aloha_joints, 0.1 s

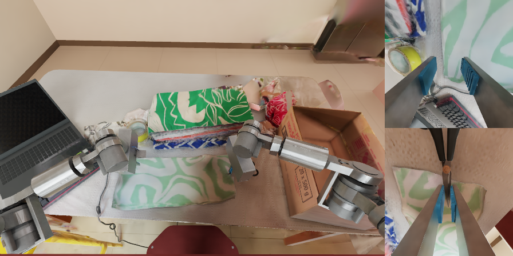R joints 151 -89 7 63 61 -82 -40, 374 -165 50, 0 1 -100, -98 -20 -1, 9. L joints -111 -82 148 -98 -7 93 30, 418 227 87, 31 1 -95, -95 -2 -31, 38. Torso joints 256. Base. Head 0 53. Camera 59 -1 755, 61 0 -79, 0 -100 0
[-1.940, -1.438, 2.591, -1.704, -0.116, 1.627, 0.519, 0.52, 2.631, -1.552, 0.126, 1.099, 1.065, -1.427, -0.696, 0.12, 0.256, 0.000, 0.000, 0.000, 0.000, 0.920]

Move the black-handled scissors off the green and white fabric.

[-1.940, -1.438, 2.591, -1.704, -0.116, 1.627, 0.519, 0.51, 2.590, -1.431, 0.198, 1.190, 1.027, -1.457, -0.751, 0.00, 0.256, 0.000, 0.000, 0.000, 0.000, 0.918]
